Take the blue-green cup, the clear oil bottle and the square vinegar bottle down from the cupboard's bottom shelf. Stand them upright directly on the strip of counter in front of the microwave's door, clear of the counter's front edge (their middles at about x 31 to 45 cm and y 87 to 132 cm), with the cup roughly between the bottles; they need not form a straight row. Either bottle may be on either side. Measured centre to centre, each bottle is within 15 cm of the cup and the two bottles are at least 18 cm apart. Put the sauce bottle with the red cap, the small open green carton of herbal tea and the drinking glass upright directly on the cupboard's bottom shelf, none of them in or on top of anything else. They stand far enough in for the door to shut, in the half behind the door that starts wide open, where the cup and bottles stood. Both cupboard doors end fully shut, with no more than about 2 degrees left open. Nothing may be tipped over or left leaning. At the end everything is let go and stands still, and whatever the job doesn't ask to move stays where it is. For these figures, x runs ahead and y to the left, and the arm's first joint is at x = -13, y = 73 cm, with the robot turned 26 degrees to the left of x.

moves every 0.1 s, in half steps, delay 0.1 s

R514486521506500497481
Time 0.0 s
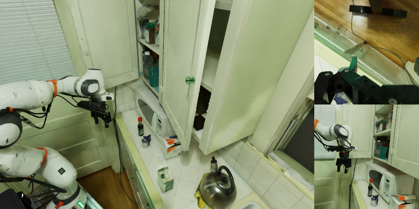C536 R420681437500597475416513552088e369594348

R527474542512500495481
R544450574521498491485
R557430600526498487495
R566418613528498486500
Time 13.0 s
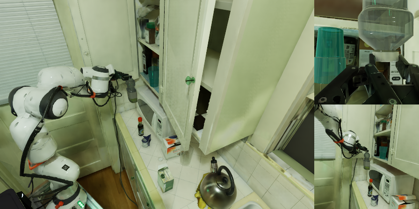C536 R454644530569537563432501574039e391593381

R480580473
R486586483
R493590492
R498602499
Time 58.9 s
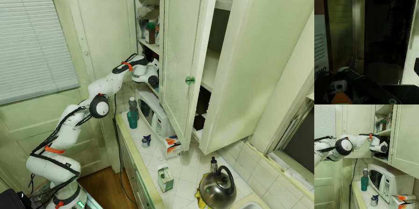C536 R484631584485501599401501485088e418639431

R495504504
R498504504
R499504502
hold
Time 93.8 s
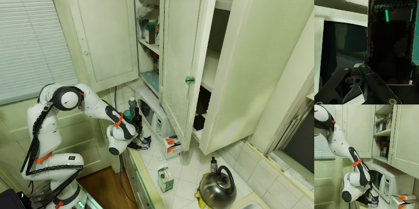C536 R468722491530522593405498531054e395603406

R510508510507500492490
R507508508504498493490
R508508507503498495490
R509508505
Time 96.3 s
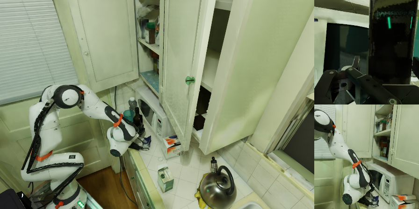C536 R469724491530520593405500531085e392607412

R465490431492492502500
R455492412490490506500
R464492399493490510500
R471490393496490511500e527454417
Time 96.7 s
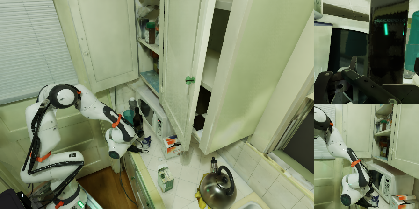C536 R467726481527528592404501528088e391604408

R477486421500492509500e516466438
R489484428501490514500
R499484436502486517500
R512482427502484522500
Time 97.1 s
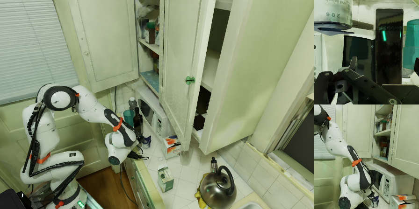C536 R468726468522534591403497525088e394601402

R522480418505488521500
R526480414505492521500e535496482
R526482414506494519500e534500489
R514486441506494515500
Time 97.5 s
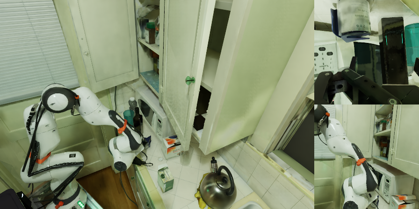C536 R474725455516538591403488522088e397600400

R507492440505498512500
R506496435501500510500
R506496421501502510500
R509496412502508508500
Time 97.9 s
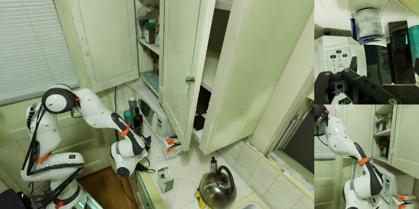C536 R478726444517542589404485525088e400600399

R509496407502512508500
R503496420505512507500e521488461
R502496421504514505500e516486458
R505496421503516504500
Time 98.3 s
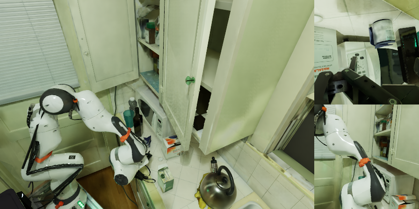C536 R482727430523545586407484533088e401600397

R505496428504516502500
R504498425502520501500
R502502421500524500500
R498502428501524498500
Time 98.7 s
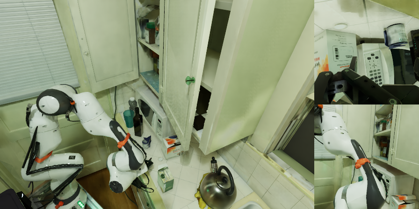C536 R486727419532546583411485543088e402599395

R499504427499526497500
R500506425496530495500
R500508429494528494500
R500508425492530493500
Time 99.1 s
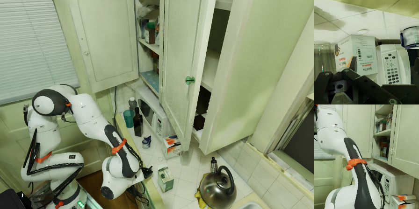C536 R488727406545548575419486557088e400598395

R502510421492530493500
R502508426492528493500
R504508422492530493500
R504508422489530494500
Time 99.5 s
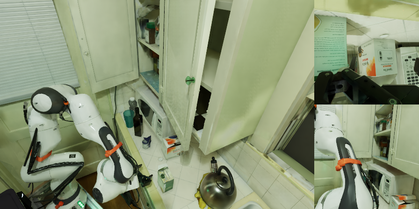C536 R491728392559551563431491572088e398599398

R503508427491528495500
R502508437491524495500
R503508449493520496500
R502508458495516497500
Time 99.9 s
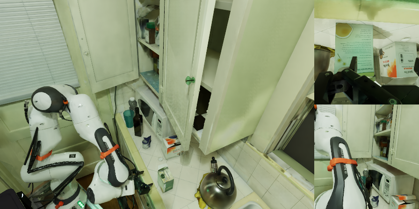C536 R493729381568553551442496582088e398600400

R501508464496514495500
R499506472497510496500
R497506476497508496500
R496508477497508496500
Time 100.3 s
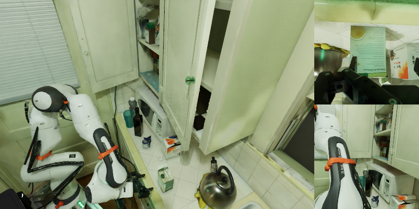C536 R494729377571554545448498585088e397601400

R496508477497508496500
R496508477497506496500
R494508478498506499500
R493508483
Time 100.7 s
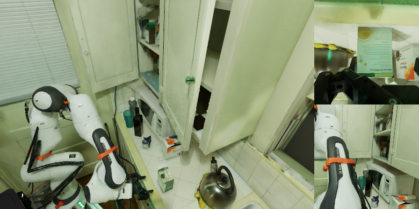C536 R495730373573554541451499587088e397601401

R494508490
R494506494
R495506497
R495506497
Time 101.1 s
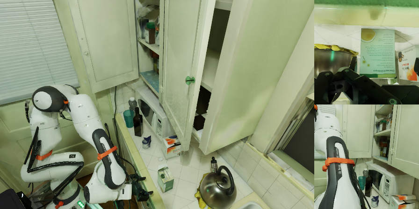C536 R495730372573555540452499588088e398601401

R495506497
R494506499
R495506502
R497504505
R499502506
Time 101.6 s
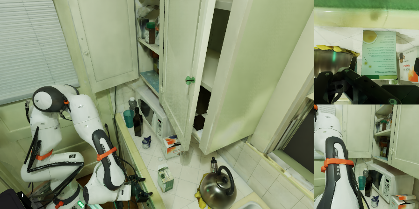C536 R494730371574555539453500588088e398601400

R501498507
R502498505
R503496504
R502496501
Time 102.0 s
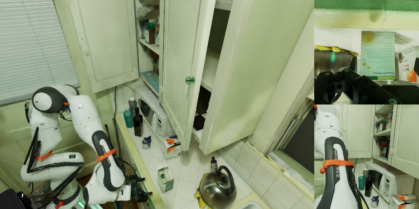C536 R494731372574554540452499588088e399600399

hold
hold
hold
hold
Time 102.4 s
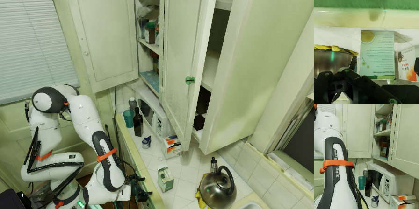C536 R494731372574554541452499588088e400600398

R522502505
R543506512
R560510519
R571514525
R569516524e549508490
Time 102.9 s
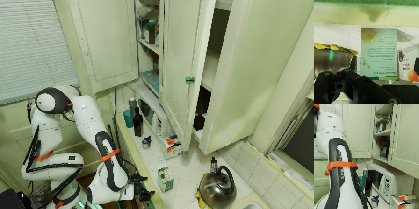C536 R499731374574553541452499587088e403601398

R563518523e542516507
R557520522
R549524520495504504500
R534522512495504504500
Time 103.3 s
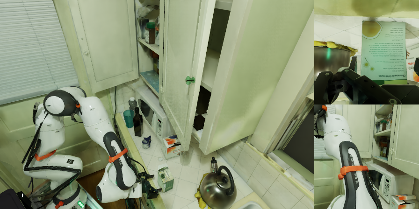C536 R509733379575551542451499587088e410602397

R529524509494504506500
R524524506493502508500
R524524506495502509500
R519522503495504509500
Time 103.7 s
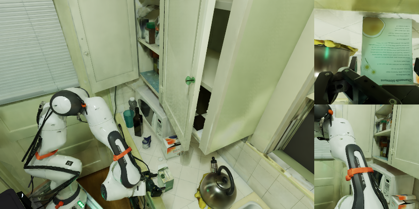C536 R513734381575550542451500587088e412604400

R516522504496504507500
R516524504498504508500
R513524505497504510500
R508520507497504510500
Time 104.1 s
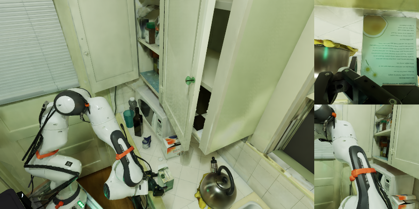C536 R515735382576550542451501587088e414606401

R502518508498504508500
R499516506498504508500
R496516503497504510500
R497516501497504510500
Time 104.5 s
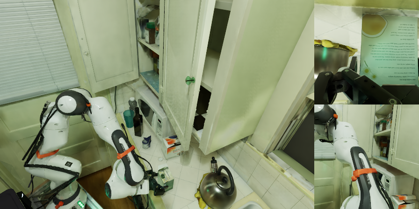C536 R516735383576550542451501587088e414607402

R497516501497504510500
R497516501497504510500
R497516501497504510500
R498514504496502507500
R497510505
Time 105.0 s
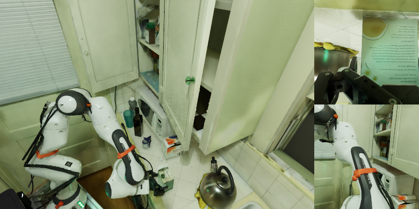C536 R516736382575552541452500588088e414607403

R498506504
R499504502
hold
hold
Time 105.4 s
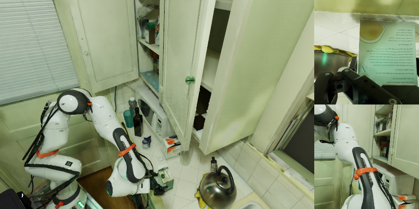C536 R515737383574554540452500588088e414608404

hold
hold
hold
R500498500501500498460
R500498500501500498460
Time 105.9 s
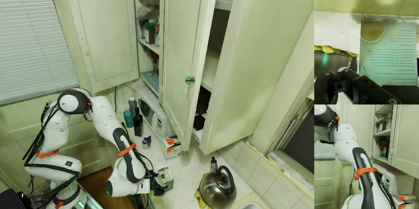C536 R516737383574554540453500588085e414608405

R500498500501500498460
R497498501500500500460
R497498501500500500460
R497498501500500500460
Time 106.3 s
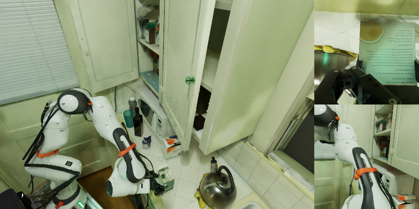C536 R516737383574554540453500588073e414608405

R496482500500500500460
R496466500
R494454499
R488448500
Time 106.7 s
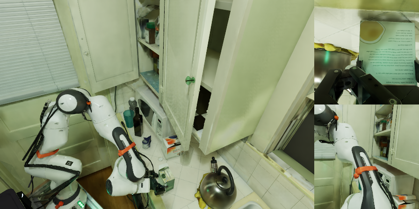C536 R516735382575554538453502589073e412607404

R486462501
R483478502505498503490
R485492503505496503490
R487498502
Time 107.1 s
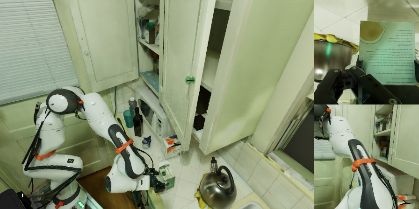C536 R516729382575553538454501589073e408603400

R490498501
R491498500
R493498501
R495498502
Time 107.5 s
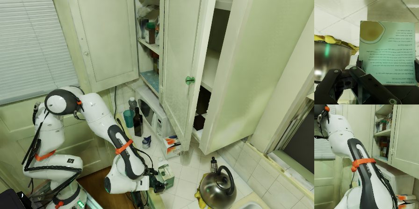C536 R515729382574554539453500588073e408602398

R496498503
hold
hold
hold
